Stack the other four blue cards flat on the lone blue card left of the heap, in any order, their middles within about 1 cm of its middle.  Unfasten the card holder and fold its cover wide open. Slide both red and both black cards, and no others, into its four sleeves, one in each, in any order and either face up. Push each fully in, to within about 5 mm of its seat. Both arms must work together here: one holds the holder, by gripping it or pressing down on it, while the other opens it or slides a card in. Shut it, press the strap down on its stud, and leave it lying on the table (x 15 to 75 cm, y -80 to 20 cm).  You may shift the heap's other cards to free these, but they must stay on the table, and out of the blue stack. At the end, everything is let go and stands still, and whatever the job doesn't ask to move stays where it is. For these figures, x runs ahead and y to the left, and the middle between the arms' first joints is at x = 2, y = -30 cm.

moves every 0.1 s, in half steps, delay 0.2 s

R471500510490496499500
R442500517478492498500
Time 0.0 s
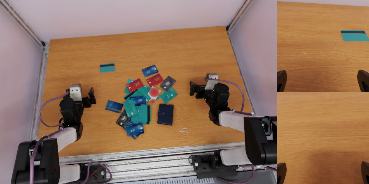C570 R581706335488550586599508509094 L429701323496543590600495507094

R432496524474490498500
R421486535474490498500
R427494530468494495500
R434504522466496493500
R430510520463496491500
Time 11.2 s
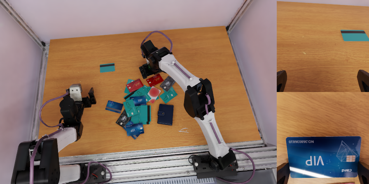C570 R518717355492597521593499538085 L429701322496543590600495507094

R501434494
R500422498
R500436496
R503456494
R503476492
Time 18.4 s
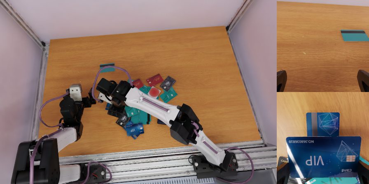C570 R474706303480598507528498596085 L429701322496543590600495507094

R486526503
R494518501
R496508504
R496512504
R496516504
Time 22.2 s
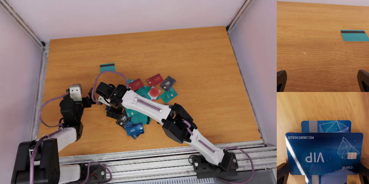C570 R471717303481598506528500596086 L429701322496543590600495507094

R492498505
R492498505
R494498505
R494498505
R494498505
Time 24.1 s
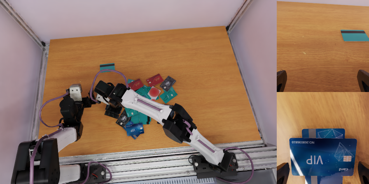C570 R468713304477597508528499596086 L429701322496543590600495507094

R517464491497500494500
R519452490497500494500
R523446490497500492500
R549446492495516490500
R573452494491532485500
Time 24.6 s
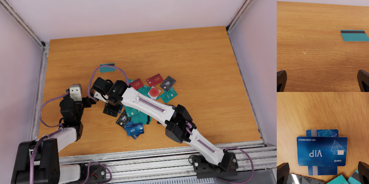C570 R468704305476597509528498596086 L429701322496543590600495507094

R599470494489546483495 L529502490486496499500
R608456501493554485495 L556504479470492495500
R588442510499546494494 L558500479470492495500
R575436516504546500494 L560492477466488495491
R577452515502548500494 L553508468456480494491
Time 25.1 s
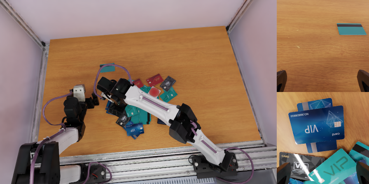C570 R481704303488599505547501589081 L438701321499551586600494505094

R570468506500540496495 L541520467458480496494
R573470510500544496494 L552518460454482496495
R577468513502548498494 L548520456452478496495
R572470506500540498500 L539512461460480497500
R578464509500544498494 L552510460458482496495
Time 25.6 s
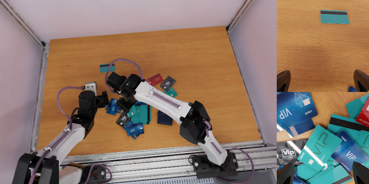C570 R491702305492599506564500576071 L448701318497566575599493510082

R577462513502546500494 L550524452450480498495
R570470506500540498495 L540526457454482500500
R580472505500542496494 L550522452452484500495
R582470507500546498494 L549524446448482500495
R574474500498538496500 L540518453456484502500
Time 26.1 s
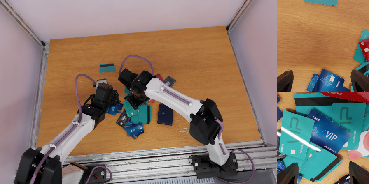C570 R504701308496600505583500557061 L463701314497582557598491518075

R580472505498542498494 L550518450454486500500
R584472505498546498495 L553520442448486498500
R575478494496538496500 L546516450456488498500
R581476497496542498494 L557516447452488496500
R583476497496546498495 L557520439448488496500
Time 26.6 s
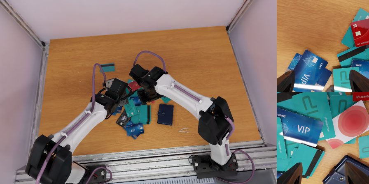C570 R517701310500600502594499534053 L475702310497593536597493525072

R575478490494538497500 L549516448454490498500
R581476493494544499494 L549532448450490496500
R587478491492546499495 L543546441444490497500
R600482486488554499494 L528538452454490498500
R605480491488558501494 L516526457466494501500
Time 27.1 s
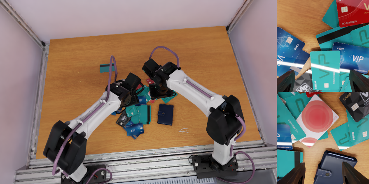C570 R529700313501600500599499510043 L486706306501599514595495531072

R605480489488558503495 L501506460480496502500
R602482485488558503500 L499494470488498503500
R600482481486558505500 L498492476490498503500
R598484480486558505500 L498492478492500503500
R598484478486558505500 L498494482494500503500
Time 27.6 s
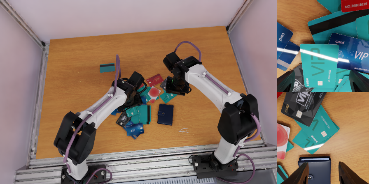C570 R546700317500600496598499478038 L489710304502600503594497534072

R596484476486556505500 L497494488
R589484473485552507500 L499496494
R577484472487546507500 L498496500
R563484469487540507500 L500496502
R537484465490526505500 L500496504
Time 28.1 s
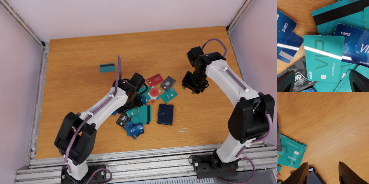C570 R565699320495600493584500445038 L488709301500600499594500534072

R527484464490522505500 L500496504
R523484464490518505500 L500496504
R527484464490520505500 L500496504
R527484464490518503500 L502496504
R523484464490516503500 L500496504
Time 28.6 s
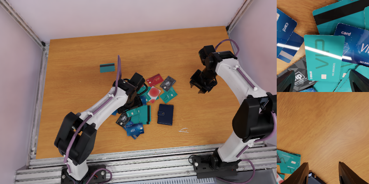C570 R573700321491599491574501432038 L488709301500600499594500534072

R517484463492514503500 L500496504
R517484465492514503500 L500498504
R519484466492514503500 L500496504
R515484465492512503500 L500498504
R507484464492508503500 L500498502
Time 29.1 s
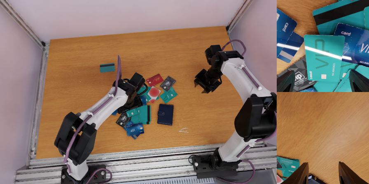C570 R577699321490599491568500426038 L488709301500600499594500534072

R501484464492506503500
R499484464492504503500
R499484464492504503500
R499484466494504503500
R501486468494502501500
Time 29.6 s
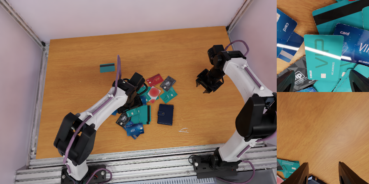C570 R579699321489599491565500424038 L488709301501600500594499534072

R500490478
R501496488
R500504496
R500506498
R500504502
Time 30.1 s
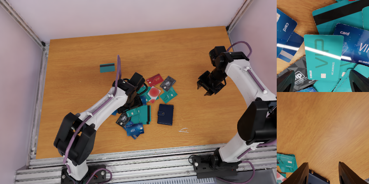C570 R579697317488599488564499424038 L488709301501600500594499534072

R500504502
R500502504
R500502504
R500502504
R500502504
R500502504
R500502504
L500514502498502500500
L502524504498504500500
L502528504498506500500
L504534500498506502500
L502538496496506502500
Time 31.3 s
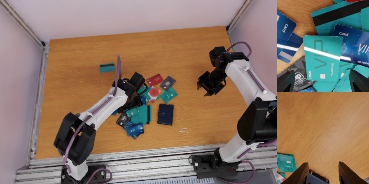C570 R579697316488599488564499423038 L489709301501600501594498533072

L500540496496504502500
L498542496494504503500
L498540496494504503500
L499540494494504503500
L495540492494504503500
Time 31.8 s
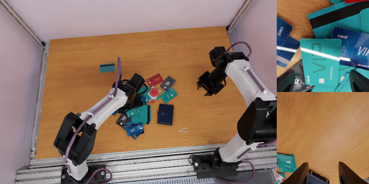C570 R579697316488599488564499423038 L489711302502600502594498533072

L495540490494504503500
L495536492494504503500
L499532494494502503500
L498528496494502503500
L498528496494502503500
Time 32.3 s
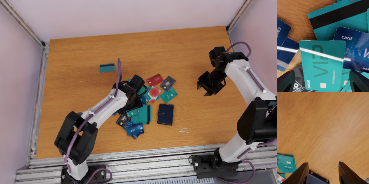C570 R579697317488598488564499423038 L489713301502600502595498532072

L496528496494502503500
L498526496494502503500
L499524494494502503500
L498514496
L498506498
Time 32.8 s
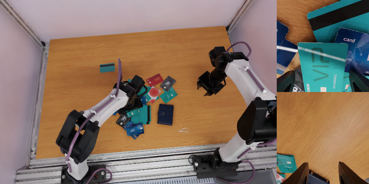C570 R579697317488599488564499423038 L488716301500600500595500532072

L498506498
L500506496
L500506496
L500506498
L498506498
L498506498
L500506498
L500506496
L500506496
L498506496500500498500
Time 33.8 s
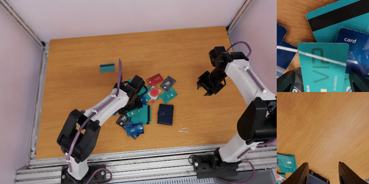C570 R579697317488599488564499423038 L489716301501600500595499531072

L496508496
L497510494500500496500
L497512492
L497512492
L497510492
L497510492
L495510492
L495510492
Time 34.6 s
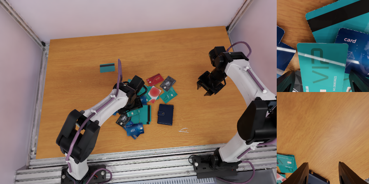C570 R579697317488599488564499423038 L489716301502600501595497530072

L495510490
L495510490
L495510490
L495510490
L495510490
L495510490
L495510490
L495510490
L495510490498498498495
L495510490498498498495
L493510489498498500494
L491510489498498502494
L489508489496498502494
L487508487496498504494
L487510487496498504494
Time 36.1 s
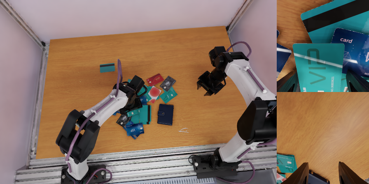C570 R579697317488599488564499423038 L490716302505600502595495530062

L487508487496498504494
L487508487496498504494
L485508487496498504494
L485510487496498504494
L485510487496498504495
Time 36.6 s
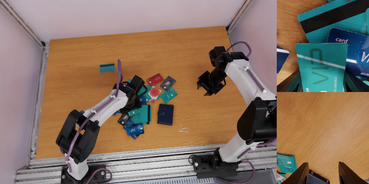C570 R579697317488599488564499423038 L490716302505600503595494530054

L485508487496498504495
L485496487496498504507
L485482487496498504500
L485464487496498504500
L485446485496498504500
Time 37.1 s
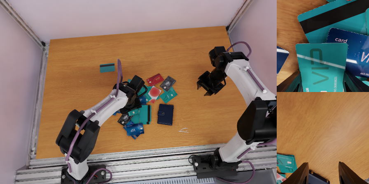C570 R579697317488599488564499423038 L490716302505600503595494530053

L485432487496498504500
L491418493
L499420506506498499500
L503430512510498495500
L503438512510498495500
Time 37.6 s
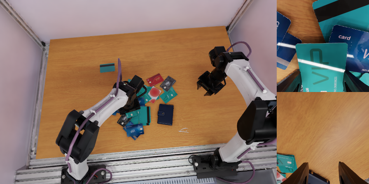C570 R579697317488599488564499423038 L488714299501600496595500531053

L505442512513498493500
L507442517513498493500
L508442519515498491500
L508446519515498493500
L505462512510498495500
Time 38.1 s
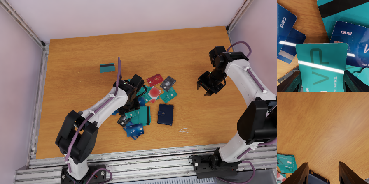C570 R579697317488599488564499423038 L488710299501600496595501530053

L501484506
hold
L498510498
L498510498
L498510500
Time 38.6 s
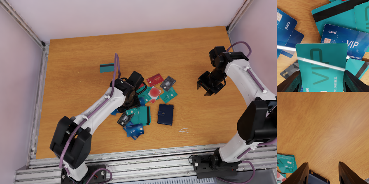C570 R579697317488599488564499423038 L488705301503600501595496531053

L498510500
L498510500
L500510498
L500508498
L500508498
L500506498
L500504500
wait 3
L529500488502502500500
L556498477504502502500
L563498473
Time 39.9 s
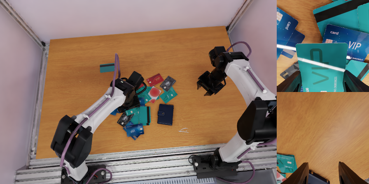C570 R579697317488599488564499423038 L488705300503600500595497532053

L581496469
L583494473506498501500
L572494478506496503500
L560508477506496504500
L544518480506496504500
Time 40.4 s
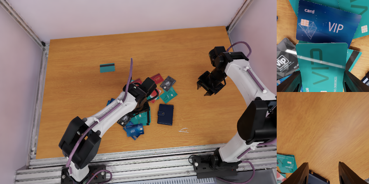C570 R579697317488599488564499423038 L501706295502600502596498530053

L533524485504496504500
L531522493506498503500
L529516494
L522510500
L518506502
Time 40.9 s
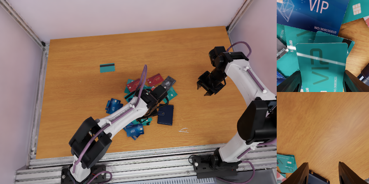C570 R579697317488599488564499423038 L508711291498600502595502531053

L512510503
L510514501
L508514499
L504518496
L503520494
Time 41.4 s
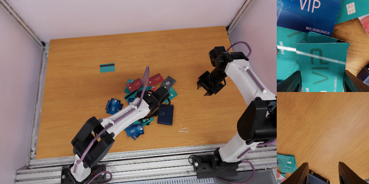C570 R579697317488599488564499423038 L510712292499600504595499531053

L501520492
L501518492
L501514492
L503510494
L503508494
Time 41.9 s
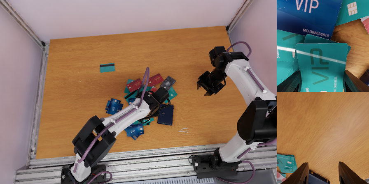C570 R579697317488599488564499423038 L510714292499600505595499531053

L503508492
L501506492
L501506492
L501504492
L503502494500502500509
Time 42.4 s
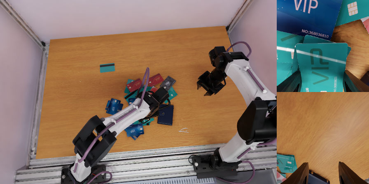C570 R579697317488599488564499423038 L510715292499600505595500531053

hold
hold
hold
hold
L500500500500500500514
hold
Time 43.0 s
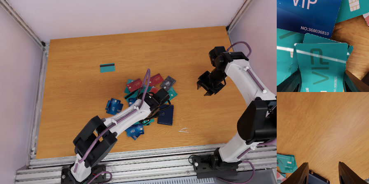C570 R579697317488599488564499423038 L510716291499600505595500530053

L498500500500500500496
L496500500498500500494
L496500498498500502494
hold
hold
